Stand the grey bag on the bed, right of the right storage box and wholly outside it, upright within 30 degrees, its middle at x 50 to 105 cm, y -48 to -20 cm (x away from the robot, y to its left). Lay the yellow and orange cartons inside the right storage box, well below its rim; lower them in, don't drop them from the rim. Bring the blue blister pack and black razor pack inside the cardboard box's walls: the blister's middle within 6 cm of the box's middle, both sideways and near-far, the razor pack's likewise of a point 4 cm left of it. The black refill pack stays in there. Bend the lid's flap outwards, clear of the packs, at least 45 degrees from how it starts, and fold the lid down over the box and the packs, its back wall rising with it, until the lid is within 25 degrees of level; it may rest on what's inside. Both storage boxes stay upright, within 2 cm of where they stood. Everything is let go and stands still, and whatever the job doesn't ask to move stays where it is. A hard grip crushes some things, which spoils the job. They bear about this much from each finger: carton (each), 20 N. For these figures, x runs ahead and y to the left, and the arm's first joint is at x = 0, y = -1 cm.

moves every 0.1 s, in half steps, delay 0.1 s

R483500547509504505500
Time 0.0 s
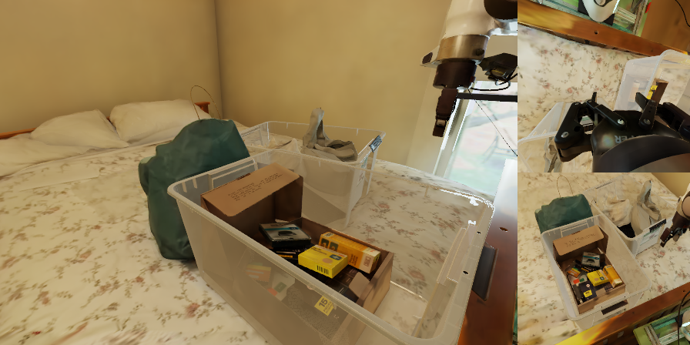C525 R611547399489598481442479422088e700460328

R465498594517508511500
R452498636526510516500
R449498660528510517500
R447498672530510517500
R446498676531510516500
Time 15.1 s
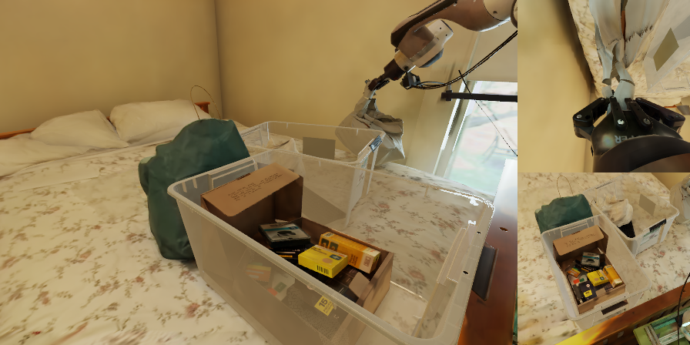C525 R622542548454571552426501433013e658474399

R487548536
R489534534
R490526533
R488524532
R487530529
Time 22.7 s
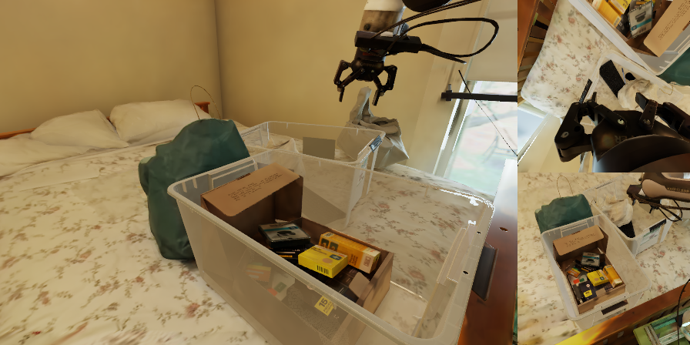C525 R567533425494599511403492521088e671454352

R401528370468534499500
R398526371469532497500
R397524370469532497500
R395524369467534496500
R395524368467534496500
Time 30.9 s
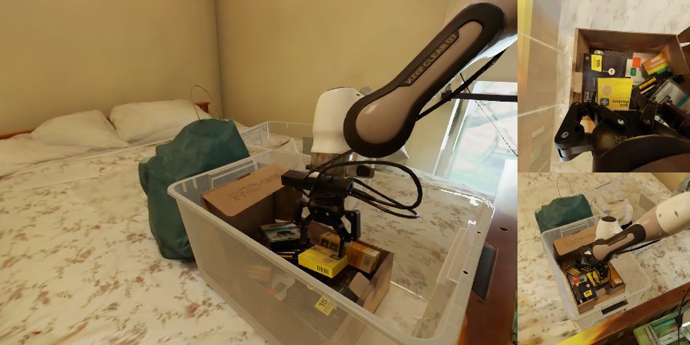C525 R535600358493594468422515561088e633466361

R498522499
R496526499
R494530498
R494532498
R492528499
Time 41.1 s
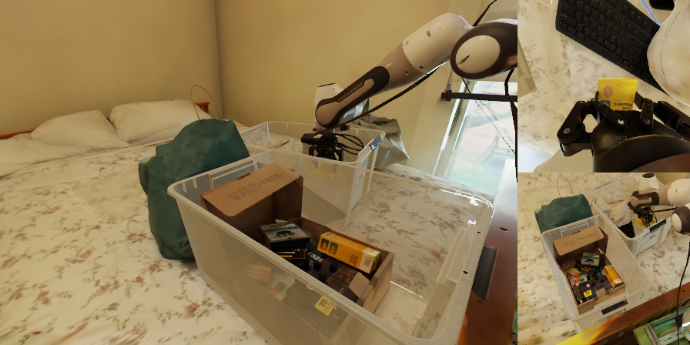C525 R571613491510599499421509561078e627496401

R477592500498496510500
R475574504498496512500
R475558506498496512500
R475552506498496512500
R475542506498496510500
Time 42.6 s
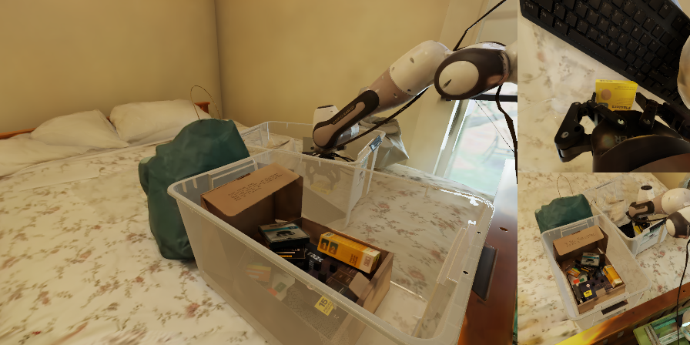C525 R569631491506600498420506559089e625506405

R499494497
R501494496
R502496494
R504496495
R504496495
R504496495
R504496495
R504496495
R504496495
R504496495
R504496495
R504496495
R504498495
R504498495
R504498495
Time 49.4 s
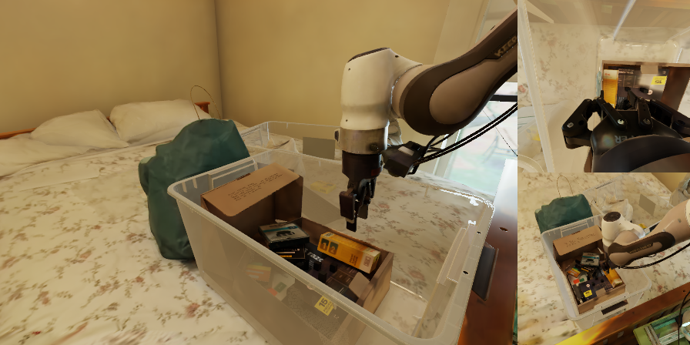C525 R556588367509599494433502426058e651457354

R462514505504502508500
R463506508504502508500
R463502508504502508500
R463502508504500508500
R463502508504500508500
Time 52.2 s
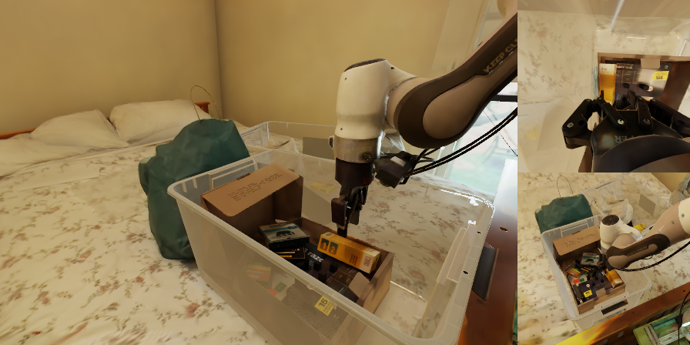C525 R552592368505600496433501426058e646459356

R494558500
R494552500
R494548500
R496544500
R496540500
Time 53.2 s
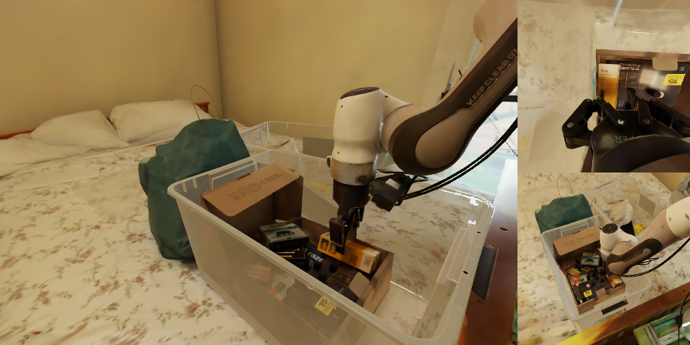C525 R552603367505600496434500425058e640462358

R497528503
R497524503
R497520501
R497520501
R497520501
R497520501
R497520501
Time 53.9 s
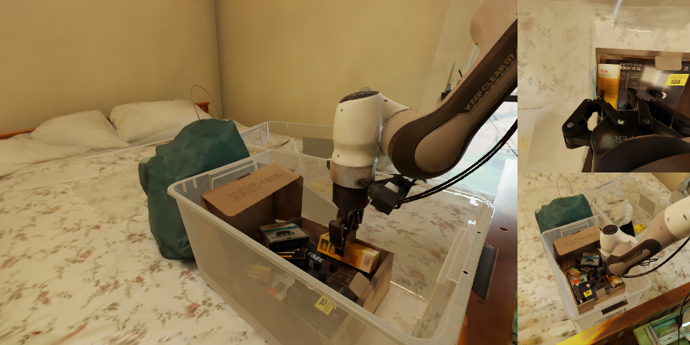C525 R552604368505600496433500425058e639463358

R497518501
R497518501
R493516491
R490516481
R486514475
R482514468
R479514465
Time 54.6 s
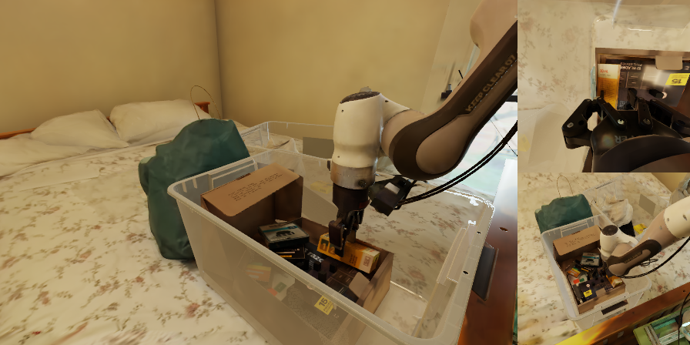C525 R552604368505600497433501426058e639463358

R478512460
R475512457
R474512454
R475512457
R478514460
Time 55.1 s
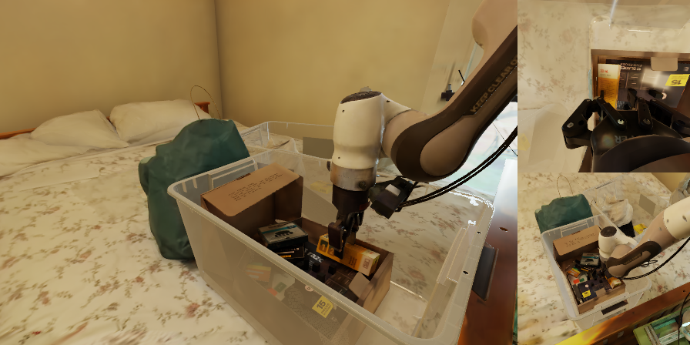C525 R551604365504600497433501426058e639463358

R481516465
R483516470
R483516472
R484516473
R484514473
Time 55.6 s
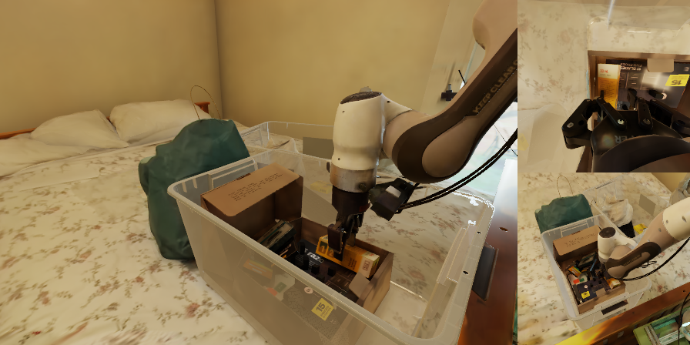C525 R550604364505600497433501426058e638463357

R484514473
R484514473
R481514470
R479512465
R481512465
R481514465
R482514468
R483514470
R483514470
R483514470
R483514470
R483514470
R483484470
R483454470
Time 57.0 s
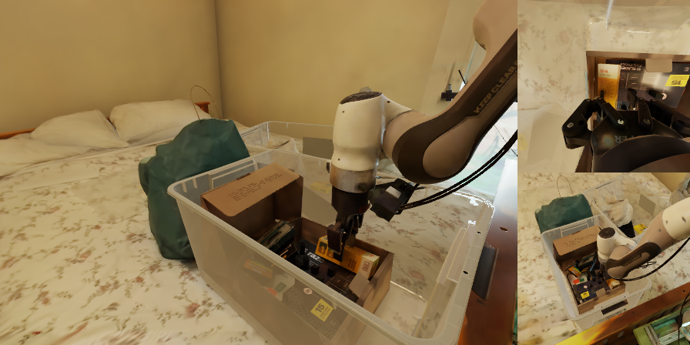C525 R550604364504600497433501426058e638463357

R492458482
R504464495498502499500
R516476508
R522484515
R526488516
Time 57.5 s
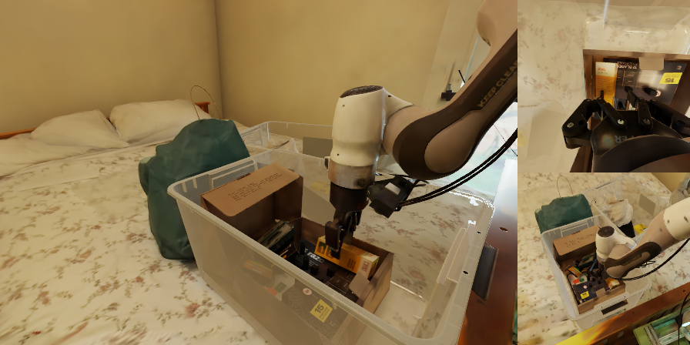C525 R548601363503600498433500426058e639462357

R528488517499504497500
R526488516
R524488515
R522488515
R519486511
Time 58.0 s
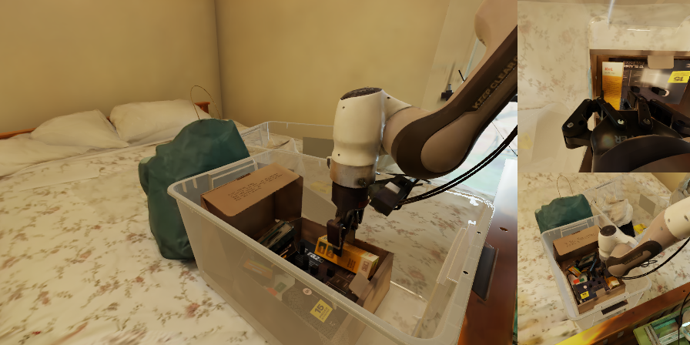C525 R551602366504600498431501427058e639462357

R514484507
R511482504
R510482502
R510482502
R510482502
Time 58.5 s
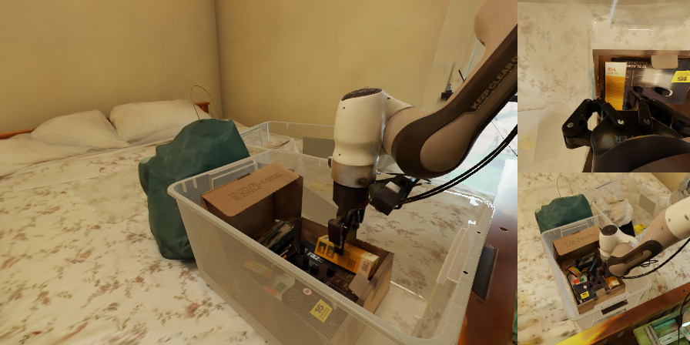C525 R552603367505600498431502428058e640462358

R508484501
R507488498
R504494495
R502498494
R500502496
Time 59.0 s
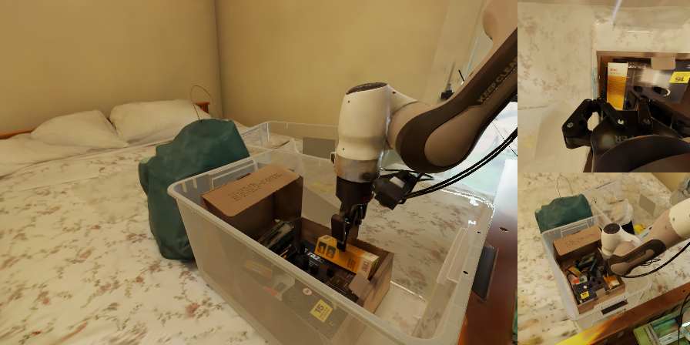C525 R553600368503600498432500427058e642461357

R499502497
R499502497
hold
hold
hold
hold
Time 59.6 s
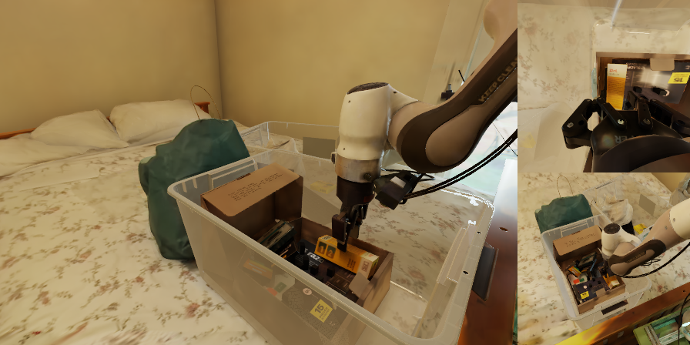C525 R553600367504600497432500427058e642461357

R496510499
R493520495
R493528495
R492532497
R489532500
R487532501
R484530503
R482530504
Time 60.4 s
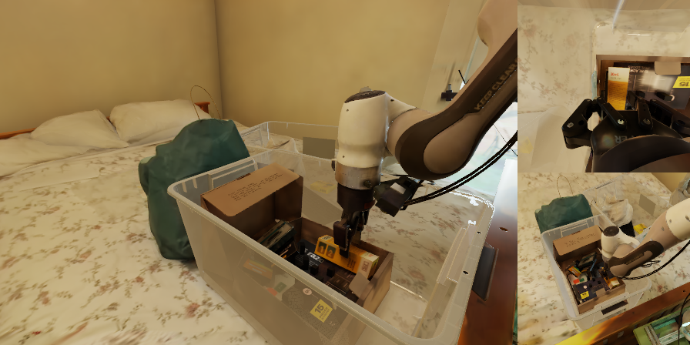C525 R554604366506600496432501427058e640462357

R483528505
R485524505
R486520508
R485514507
R485512507
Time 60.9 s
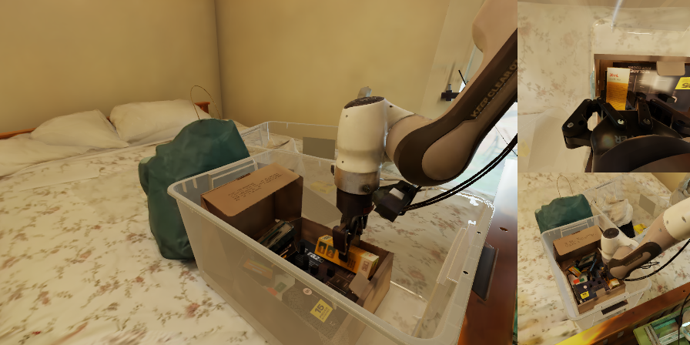C525 R554607366505600496432501427058e638463358

R485510507
R485510507
R486510508
R488508504
R492504504
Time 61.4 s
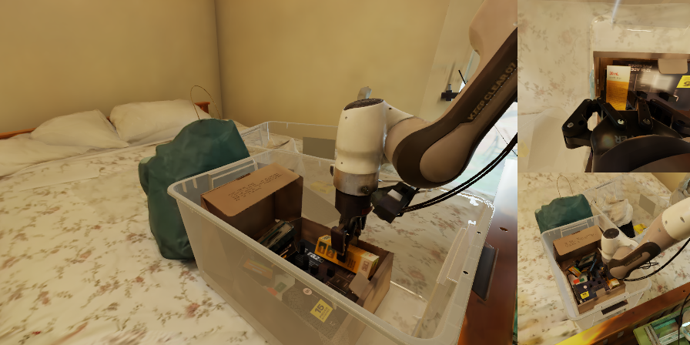C525 R553608366504600496432500427058e638463358

R495500502
hold
hold
hold
hold
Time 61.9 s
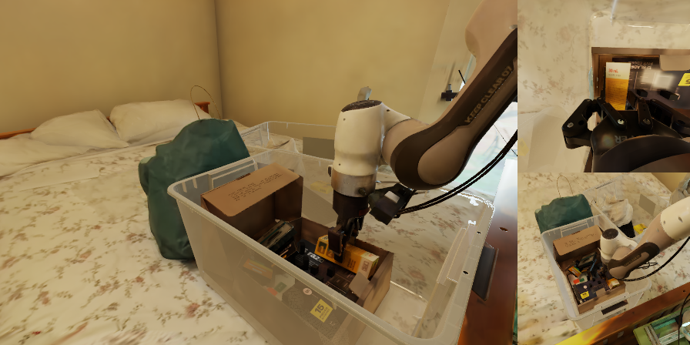C525 R552608367504600497432501427058e637464358

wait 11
R500494496
R495490490499500502500
R493486489497500503500
R493480491
R493478491494502504500
R493478491494502504500
R495478490492502505500
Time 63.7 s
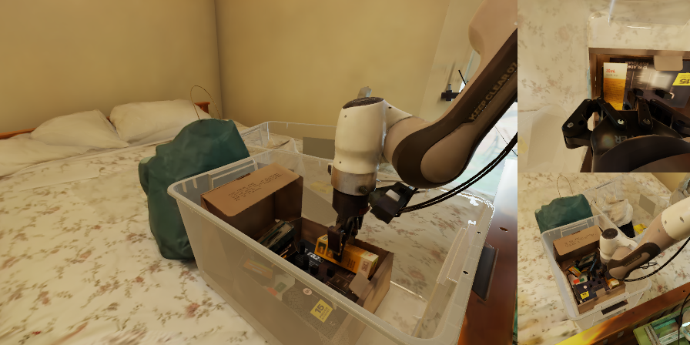C525 R550606366502600497432499427058e638463358

R496478488492502505500
R499482491492500504500
R503488492493500502500
R505492493493500502489
R507496494494498500489
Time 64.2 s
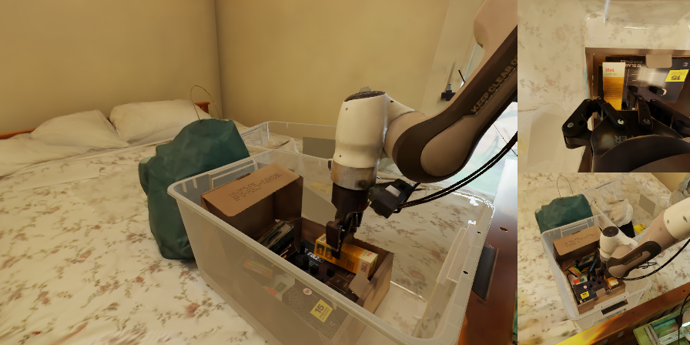C525 R549604365500600496431497428057e639463358

R507496494496498500492
R507496494
R507496494
R506496496
R505498498
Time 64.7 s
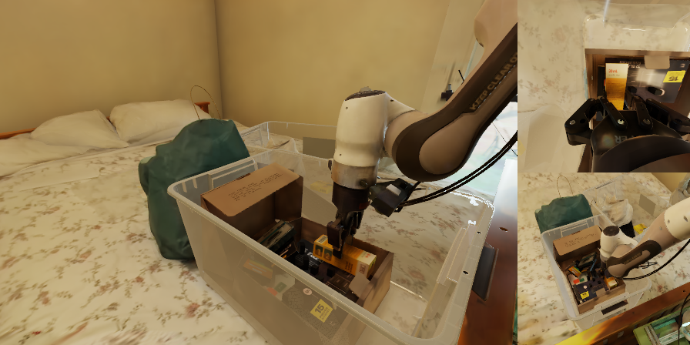C525 R549603364500600494432495427047e639462358

hold
hold
hold
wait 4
R499500502500500500496
hold
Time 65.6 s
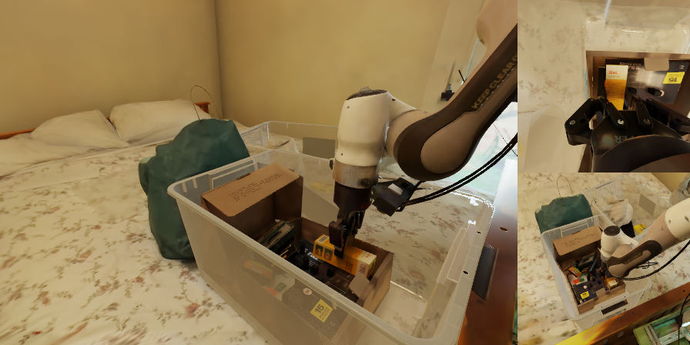C525 R550603364500600494432495427047e640462357

hold
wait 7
R501484498
R504470495
R507436494
R505404491
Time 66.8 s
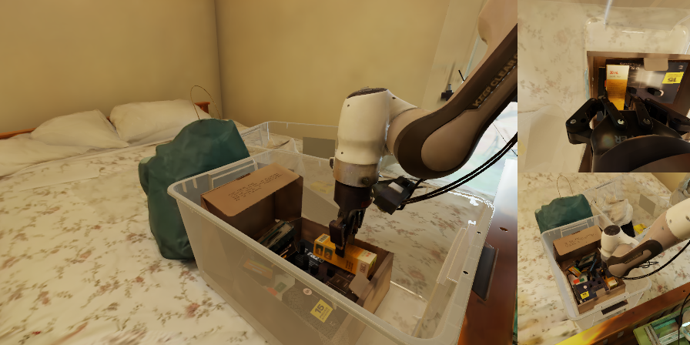C525 R550601364500600494432495427043e642461357

R505418493
R501442496
R501472498
R501496498
R501506498
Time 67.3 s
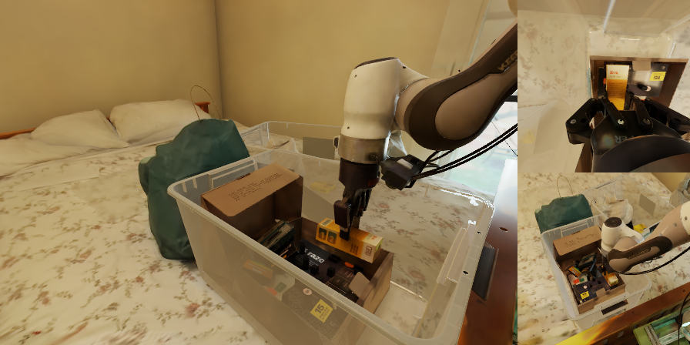C525 R551590363500600494432495427043e649458354

R501506498
R501506498
R498504499
R496504499
R496502500
R496502500
R496502500
R496502500
R496502500
R496500500
R496500500
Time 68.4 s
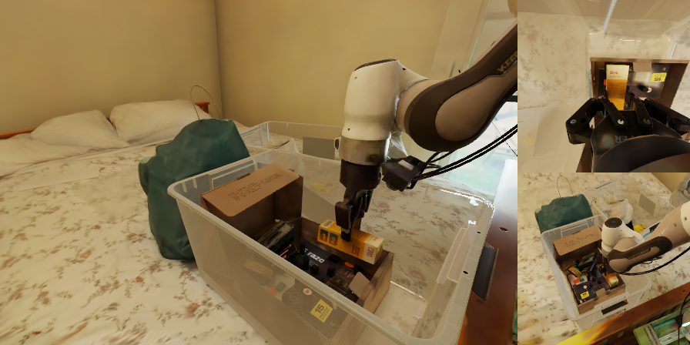C525 R551590363500600494432495427043e649458354

R496500500
R496500500
R496500500
R496500500
R496500500
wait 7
R500488500
R500476500
R500450500
R500426500
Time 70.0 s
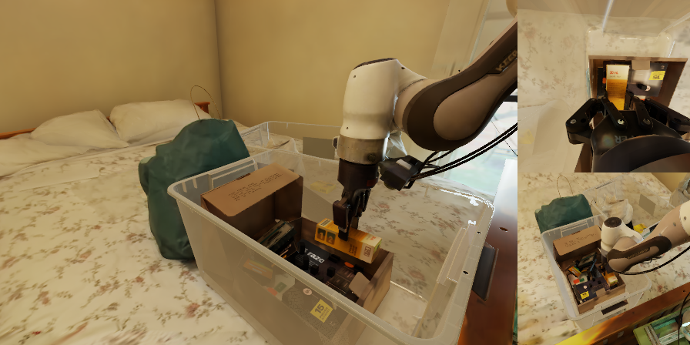C525 R549589363499600494432494427043e650458354

R504392501499504497500
R506366502499506497500
R508352503501508498500
R508346503501510496500
R511356510501512496500
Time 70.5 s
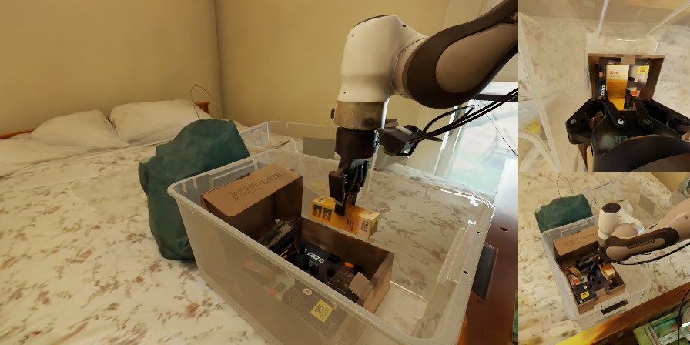C525 R546569364498600493431493428043e656456352

R512368519501512496500
R513392539501514496500
R515408557501514496500
R518432583501516496500
R522448602501516496500
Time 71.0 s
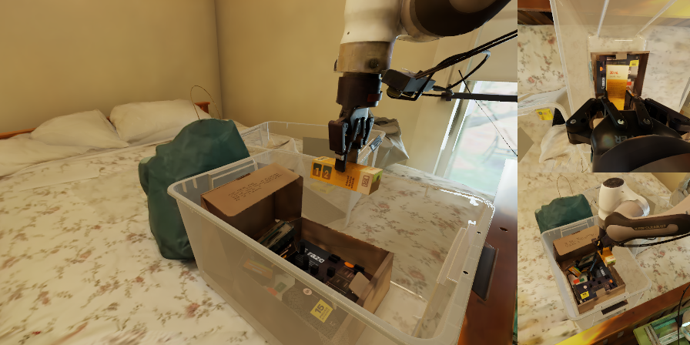C525 R545549371496600494427493432043e662454350

R526466625501514496500
R528480638502512494500
R526490648502510494500
R523496651502510494500
R520500653503510492500
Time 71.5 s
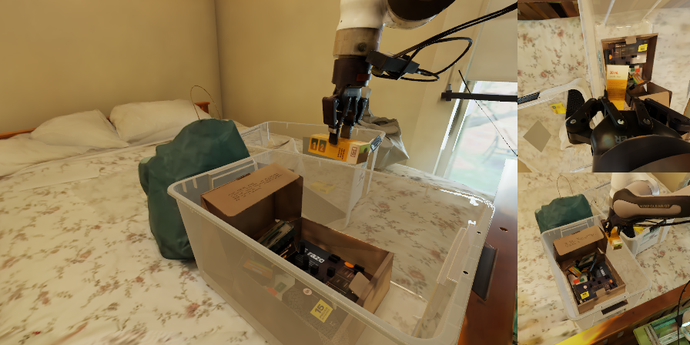C525 R547545393494600494422491438043e662455353

R520500653503510492500
R519500652503508492500
R518498654503508492500
R518498654503508492500
R518498654503510492500
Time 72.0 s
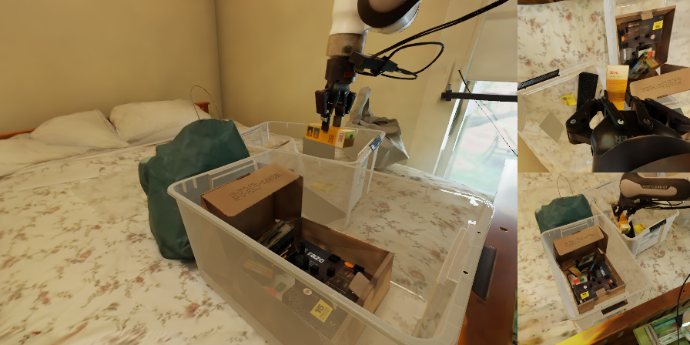C525 R550545423492600495418491444043e655457362

R516504647503510492500
R515510640503510492500
R513526622501508492500
R511538609501508492500
R509558586500506494500
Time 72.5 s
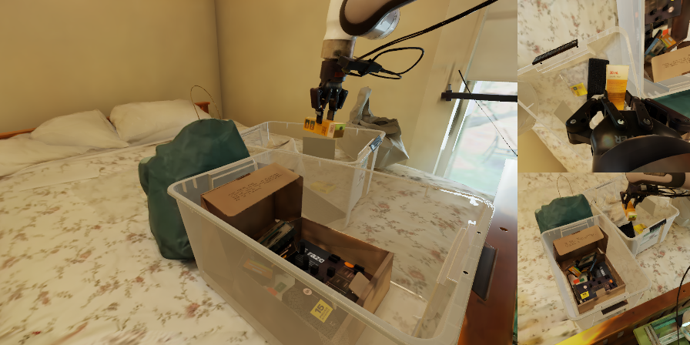C525 R552548448492600497414492449043e647462372

R506572570500504494500
R503590550
R499604536
R498618523
R502628511
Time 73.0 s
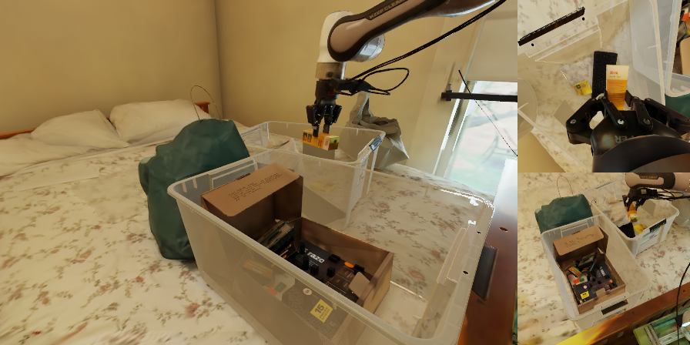C525 R553565458495600497414494450043e641468379

R507634505
R508636501
R509620499
R510604497
R510592497
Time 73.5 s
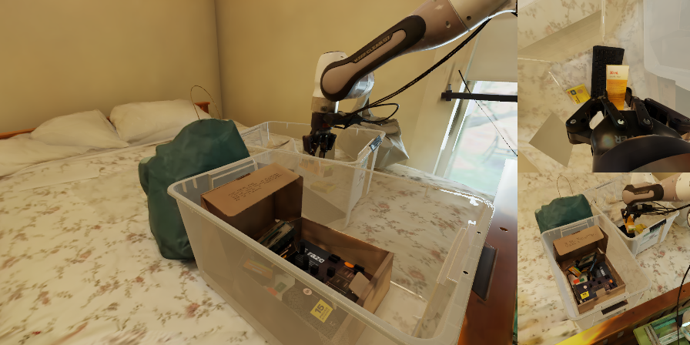C525 R552588459495600496413494450043e635474384

R508584496
R508594496
R506604496
R506600496
R504592495
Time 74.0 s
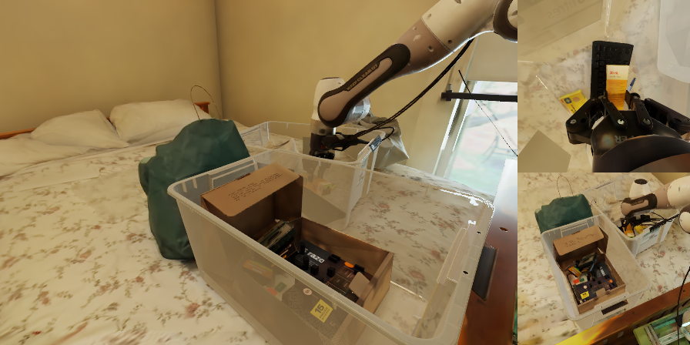C525 R553608459495600497413494451043e629481388

R503568497
R503546497
R501528498
R500518500
R498510499
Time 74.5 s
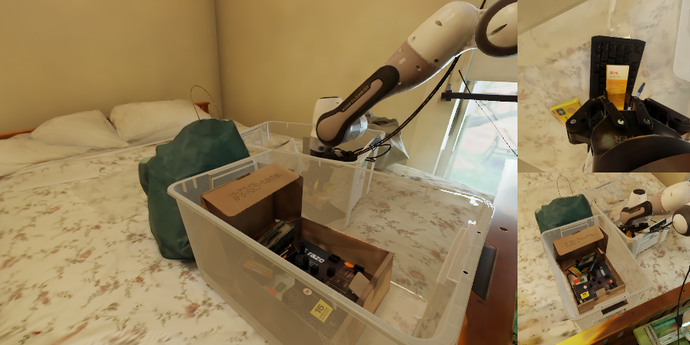C525 R554619458495600497413494451043e626486391

R498504499
hold
hold
R500500500500500500517
R500500500500500500517
